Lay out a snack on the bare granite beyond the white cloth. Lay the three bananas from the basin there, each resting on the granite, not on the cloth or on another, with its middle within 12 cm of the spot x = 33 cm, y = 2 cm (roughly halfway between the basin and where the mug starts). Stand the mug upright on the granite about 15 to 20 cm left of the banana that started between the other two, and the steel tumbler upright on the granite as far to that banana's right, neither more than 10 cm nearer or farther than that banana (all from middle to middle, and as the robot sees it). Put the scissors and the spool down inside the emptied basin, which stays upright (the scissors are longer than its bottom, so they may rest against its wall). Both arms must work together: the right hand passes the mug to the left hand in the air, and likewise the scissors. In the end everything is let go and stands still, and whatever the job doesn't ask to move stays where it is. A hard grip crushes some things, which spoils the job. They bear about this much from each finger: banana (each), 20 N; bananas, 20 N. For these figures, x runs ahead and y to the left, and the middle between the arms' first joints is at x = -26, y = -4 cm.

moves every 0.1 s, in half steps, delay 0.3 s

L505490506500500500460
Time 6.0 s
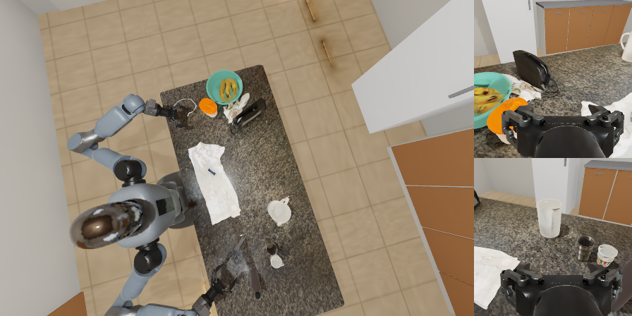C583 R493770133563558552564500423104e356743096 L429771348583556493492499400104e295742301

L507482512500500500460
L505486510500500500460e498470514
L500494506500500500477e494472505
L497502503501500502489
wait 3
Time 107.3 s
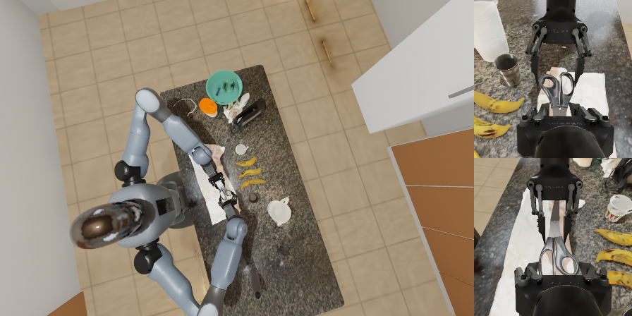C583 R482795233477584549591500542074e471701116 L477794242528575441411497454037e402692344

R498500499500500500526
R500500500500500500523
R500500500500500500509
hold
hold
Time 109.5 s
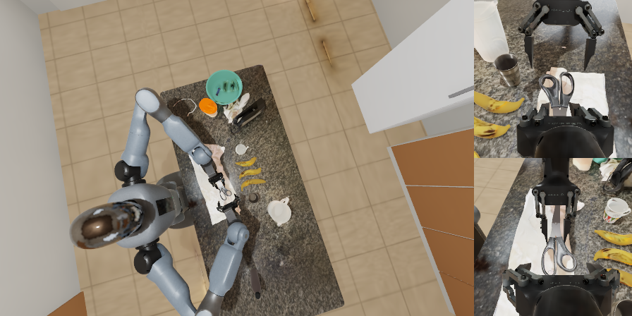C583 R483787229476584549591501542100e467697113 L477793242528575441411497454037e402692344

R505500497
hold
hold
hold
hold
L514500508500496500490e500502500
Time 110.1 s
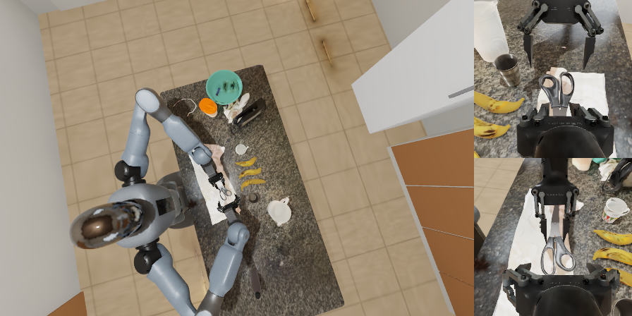C583 R484787229477584549591500542100e467697113 L477793242528575441411497454037e401692344

L552496536501482496490e497506503
L607492582502462492490e489512509
L647488631505444489490e483520514
L664484685508430488490e478524517
L660480733509420490490e472526517
L639482782509412492490e470530518
L599482811510408495490e466530517
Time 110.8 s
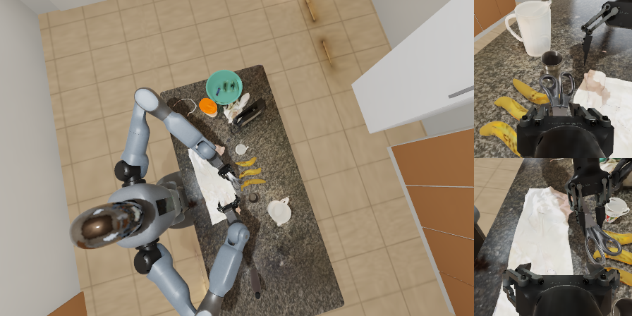C583 R484787229477584549591501542100e467697113 L503791266552574458434504425037e398695346

L549490832510406501490e464532516
L499492825509410505490e464530514
L453498810508414509490e465528512
L419502772505424510490e466524511
L402504730503434511490e468522509
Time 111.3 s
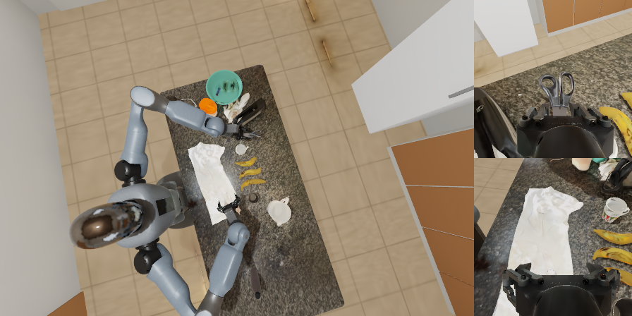C583 R484787229477584549591501542100e467697113 L521787343564575515509513401036e390702351

L400506681503446511490e475518507
L418504628502460509490e482514503
L449504572500476506490e491508502
L481502530499490502490e498504501
L495500509
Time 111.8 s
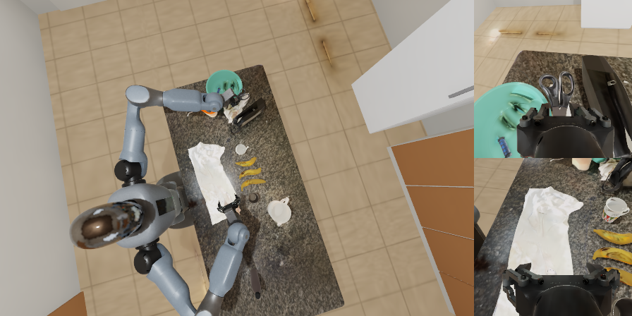C583 R484787229477584549591501542100e467697113 L499788395539579546557518420036e383707353

L499500504
L499500504
L499500504
L499500504
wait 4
L498502512500494500490e504502499
L493510538497480497490e515510500
L484522566491464495490e525520499
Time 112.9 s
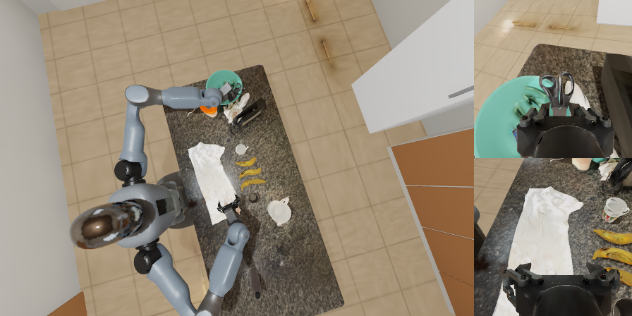C583 R484787229477584549591501542100e467697113 L496788399536580548560519422036e383709353

L467536590485450494490e534530498
L452550596481440492490e539538497
L436564589480438496490e539544497
L432568567480442498490e535544494
L438562546484452499490e526538495
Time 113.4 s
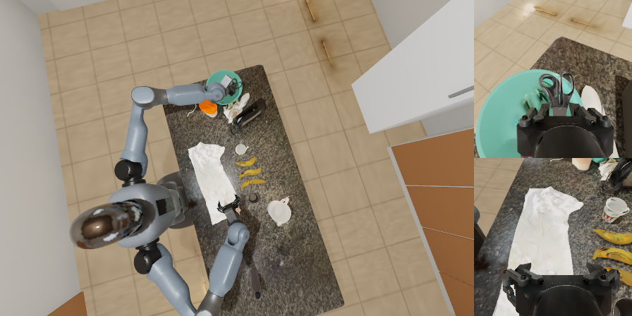C583 R484787229477584549591501542100e467697113 L490795414523584549584508446036e388713353

L458540527490470499490e516524496
L484518510496488499490e507510498
hold
hold
hold
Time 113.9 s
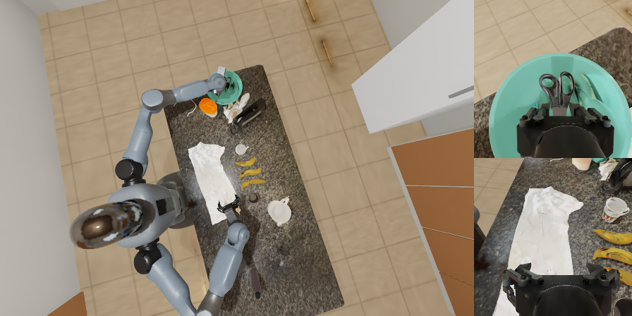C583 R484787229477584549591501542100e467697113 L478808424508589544597503477036e393721352

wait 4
L498510501
L498520501
L495526503
L493526504
L493526504
L495526503
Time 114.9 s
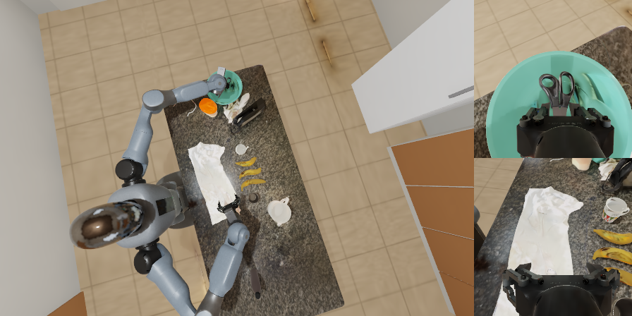C583 R484787229477584549591501542100e467697113 L479811424509589544597502477036e394722352

L498528501
L498528501
L497524503
L497520503
L497516503
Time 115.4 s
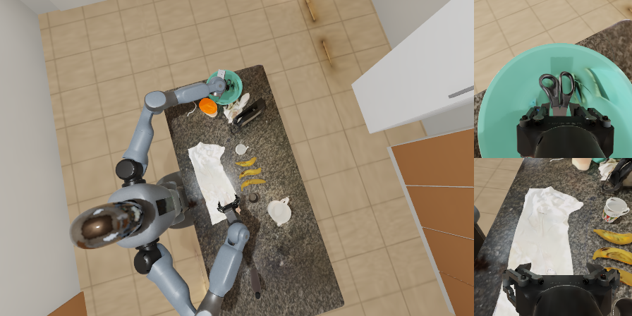C583 R484787229477584549591501542100e467697113 L478817424509589544597502477036e395724351

L495514503
L497514503
L497514503
L497508503499500502523
L497502503499500502523
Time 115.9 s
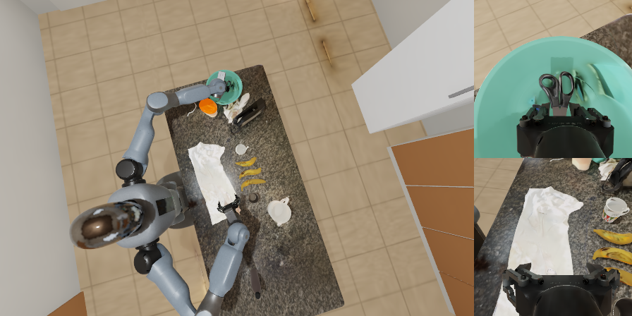C583 R484787229477584549591501542100e467697113 L478821424509589544597502477036e396726351

L497500503500500500520
L498500501500500500507
hold
hold
hold
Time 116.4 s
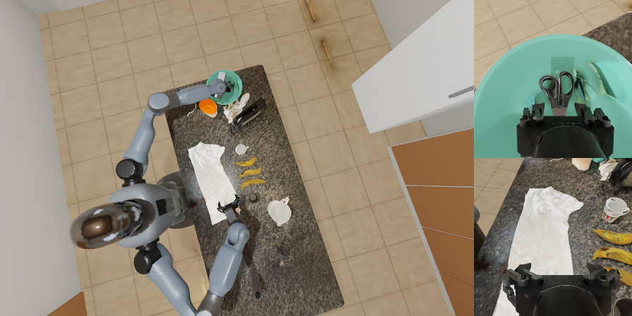C583 R484787229477584549591501542100e467697113 L478822424508590544597502477057e397726351

hold
L500490500
L500478500
L502470501
L502468499
L505480497
L505492497
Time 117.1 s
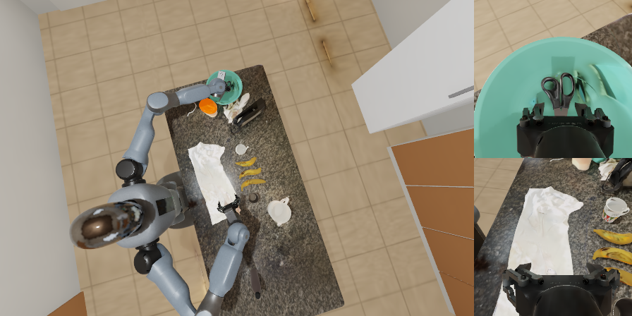C583 R484787229477584549591501542100e467697113 L477819424508590544597503477057e396725351

hold
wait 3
L502494494e496498501
L503478484501498496500e479496506
L504456472501496490500e457492510
L506436458500496485500e440488511
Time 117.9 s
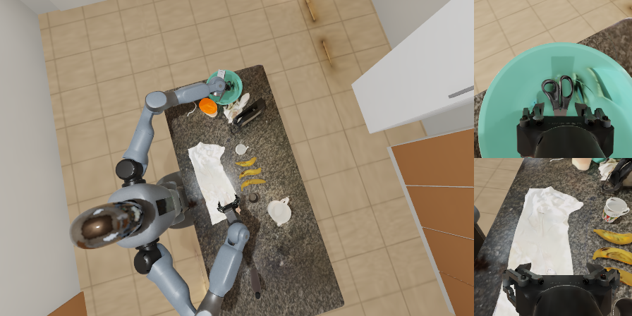C583 R484787229477584549591501542100e467697113 L478817424508590544597503477057e393724352

L507418450501496484500e434488512
L505408443503498482500e431490509
L501408446505498485500e436492506
L499422454504498487500e449494502
L503448470503500490500e468496501
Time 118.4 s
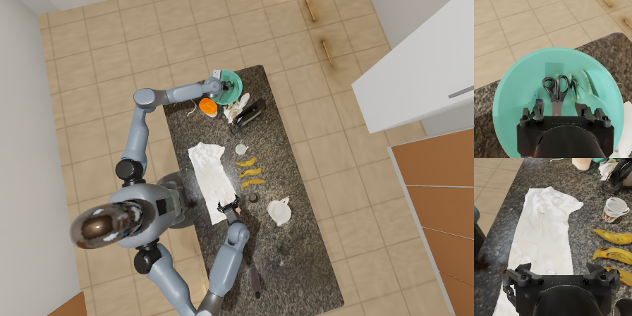C583 R484787229477584549591501542100e467697113 L477800415515587546598492483057e382722354

L500478487e485498500
L499496496
hold
hold
hold
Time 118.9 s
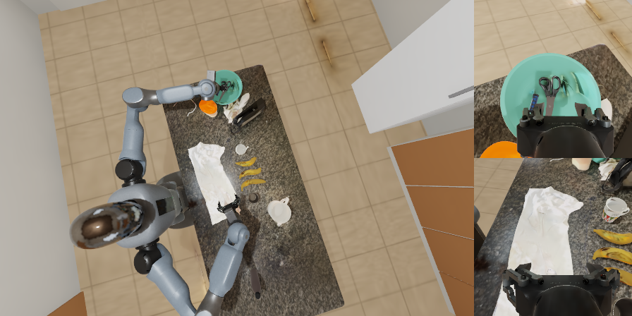C583 R484787229477584549591501542100e467697113 L476789409520586548598486483057e373721354

hold
hold
hold
hold
hold
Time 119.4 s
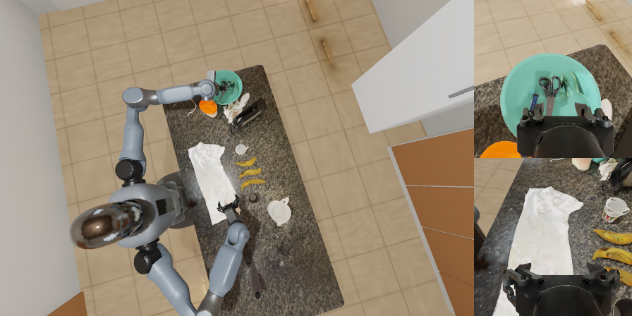C583 R484787229477584549591501542100e467697113 L476789409520585548598486483057e373721354

hold
hold
hold
hold
hold
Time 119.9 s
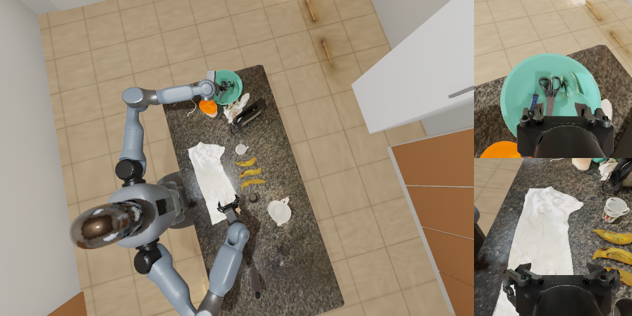C583 R484787229477584549591501542100e467697113 L476789409520585548598486483057e373721354

hold
hold
hold
hold
hold
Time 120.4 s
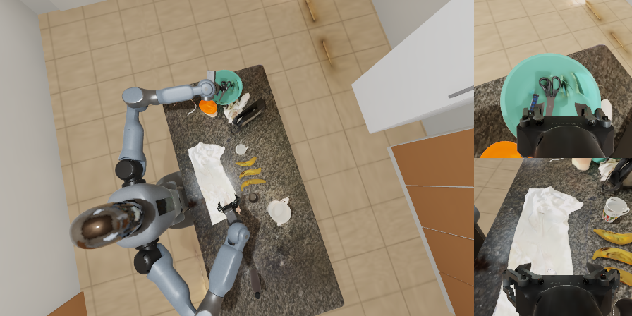C583 R484787229477584549591501542100e467697113 L476789409520585548598486483057e373721354

done
